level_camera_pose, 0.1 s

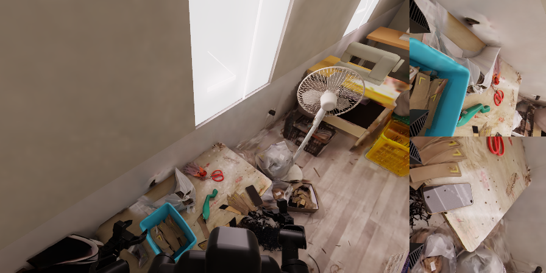R 420 1261 518, -18 62 76, 98 2 22, 94. L -346 1101 345, 36 58 73, 90 0 -44, 94. Camera 1410, 0 75 66, 100 0 0
R605815380482562576598502522094 L414775336536558573590500456094

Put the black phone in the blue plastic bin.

R602820385480565573597501525094
